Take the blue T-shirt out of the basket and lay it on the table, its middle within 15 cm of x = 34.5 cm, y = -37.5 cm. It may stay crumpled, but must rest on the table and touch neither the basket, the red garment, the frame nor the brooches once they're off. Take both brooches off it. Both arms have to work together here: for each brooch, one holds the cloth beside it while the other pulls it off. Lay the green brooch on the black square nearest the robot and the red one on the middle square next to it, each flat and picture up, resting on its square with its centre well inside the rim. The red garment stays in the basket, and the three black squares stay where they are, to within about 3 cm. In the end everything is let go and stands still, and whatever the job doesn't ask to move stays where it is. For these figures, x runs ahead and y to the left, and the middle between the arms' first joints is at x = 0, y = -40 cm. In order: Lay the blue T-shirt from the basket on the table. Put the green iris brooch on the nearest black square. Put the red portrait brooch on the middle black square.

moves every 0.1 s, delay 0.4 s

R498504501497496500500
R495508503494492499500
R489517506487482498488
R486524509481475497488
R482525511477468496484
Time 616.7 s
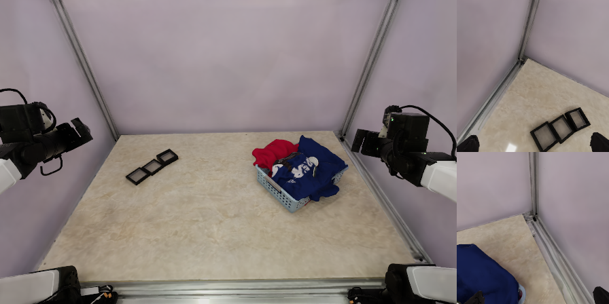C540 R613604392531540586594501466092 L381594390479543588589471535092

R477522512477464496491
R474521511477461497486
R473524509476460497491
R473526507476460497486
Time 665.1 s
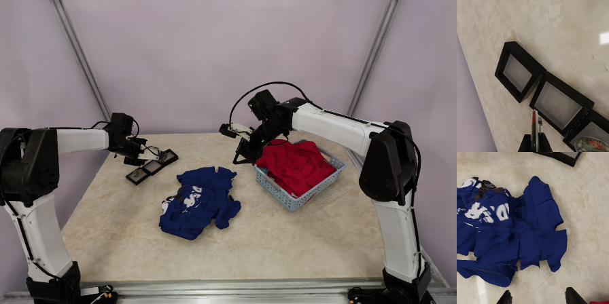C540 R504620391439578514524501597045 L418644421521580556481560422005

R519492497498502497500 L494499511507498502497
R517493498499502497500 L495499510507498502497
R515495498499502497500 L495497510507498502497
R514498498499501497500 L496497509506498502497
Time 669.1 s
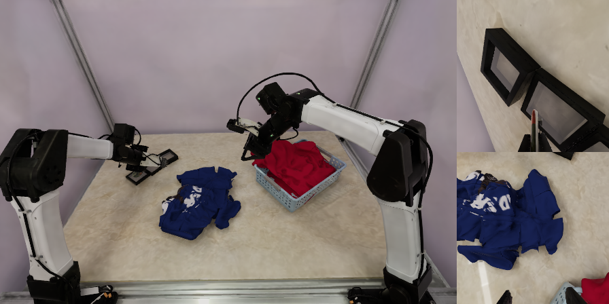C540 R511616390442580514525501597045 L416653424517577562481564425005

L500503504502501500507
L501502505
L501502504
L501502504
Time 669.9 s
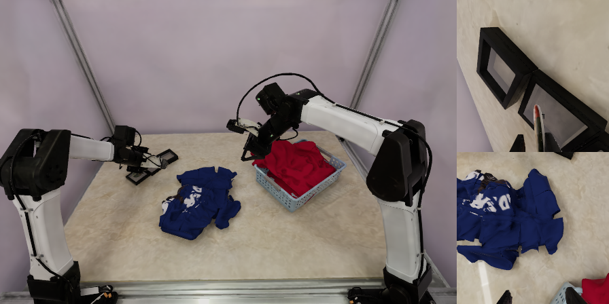C540 R511616390442580514525501597045 L415655425517576562481564426016

hold
hold
hold
L500500498
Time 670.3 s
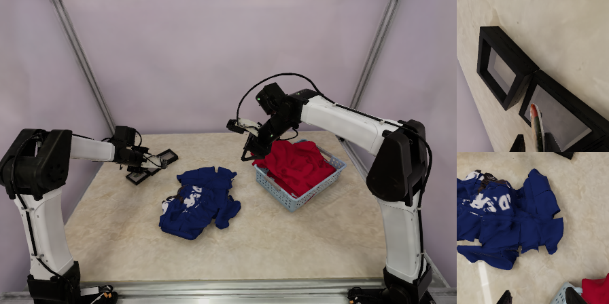C540 R511616390442580514525501597045 L415655425517576563481565427016

L500500497
L499500494500500500511
L498498492500500500511
L496491485501499500511
L494482481502500500505
L491463474
L490446472
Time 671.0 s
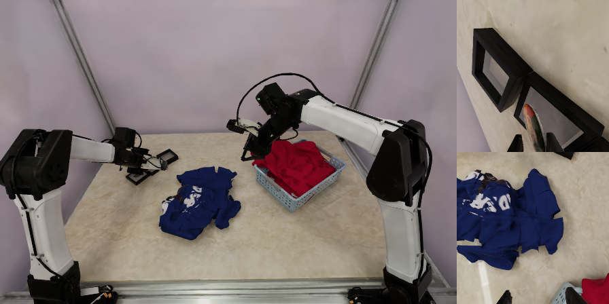C540 R511616390442580514525501597045 L415657424517577562480564426022

L487429471
L486423467
L486440466
L488458467497500500500
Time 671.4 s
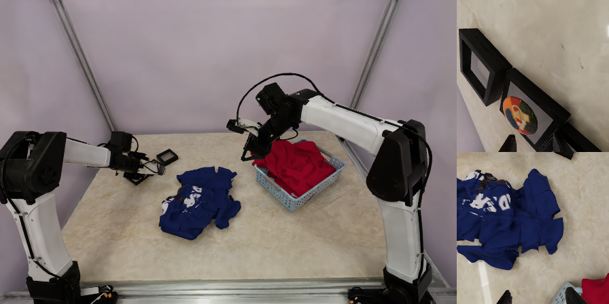C540 R511616390442580514525501597045 L413656418517577561480563425030

L494480476495501500500
L499490484496501500500
L501492491
L501490495
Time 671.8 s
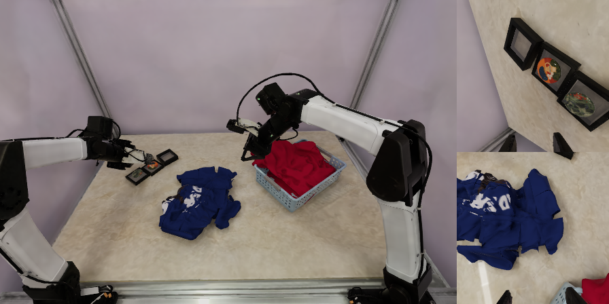C540 R511616390442580514525501597045 L409634411517573566481568429030

L501488496
L501488497
L501488498
L501488500
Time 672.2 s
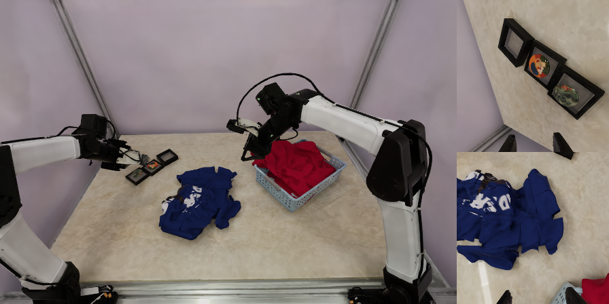C540 R511616390442580514525501597045 L408633407517576563481565426030

L500491501
L500494502
L500497502
L500499502
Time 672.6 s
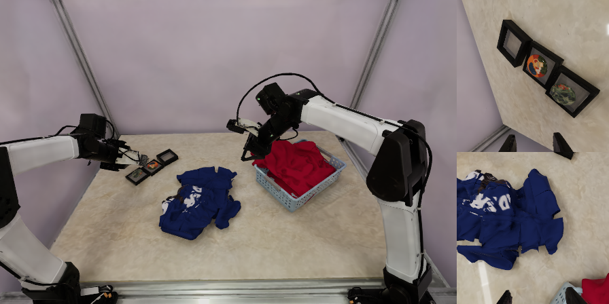C540 R511616390442580514525501597045 L408632406517577562481564426030

hold
hold
hold
hold
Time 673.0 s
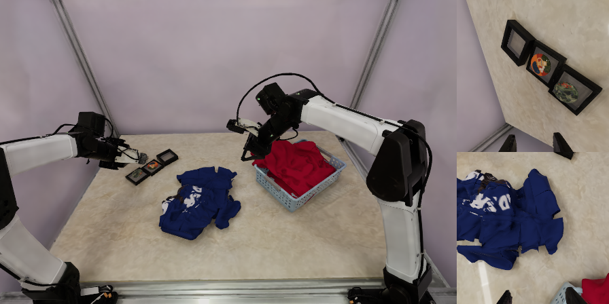C540 R511616390442580514525501597045 L408630406517576563481565427030

hold
hold
hold
hold
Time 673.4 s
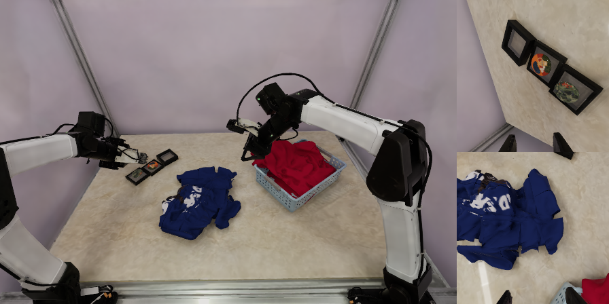C540 R511616390442580514525501597045 L408630406517576563481565427030

hold
hold
hold
hold
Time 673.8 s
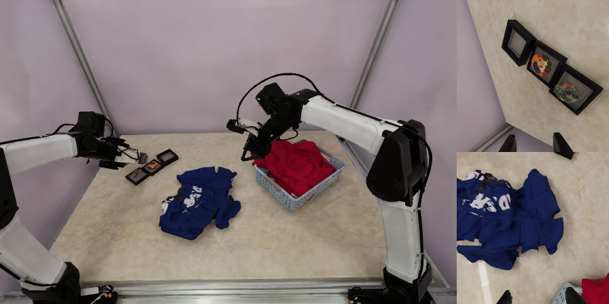C540 R511616390442580514525501597045 L408630406517576563481565427030

hold
hold
hold
hold
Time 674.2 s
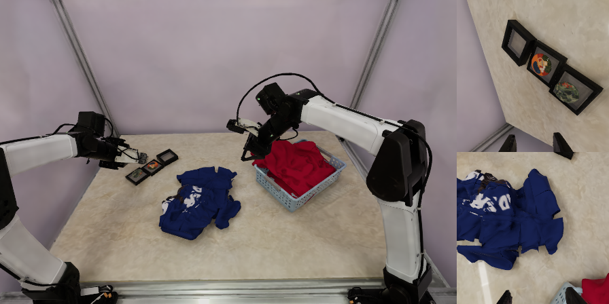C540 R511616390442580514525501597045 L408630406517576563481565427030

done
